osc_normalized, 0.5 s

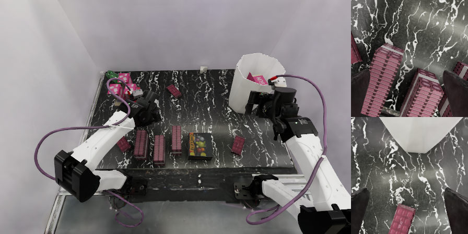R 315 -291 248, 83 -6 -55, -8 -100 -2, 91. L 273 220 171, 52 24 -82, 39 -92 -1, 92. Camera -103 45 850, 51 4 -86, 3 -100 -2

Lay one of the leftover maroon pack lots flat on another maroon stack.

[-0.183, 0.083, -0.274, 0.027, 0.146, -0.141, -1.00, -0.100, 0.322, -0.046, -0.035, 0.062, 0.197, -1.00]
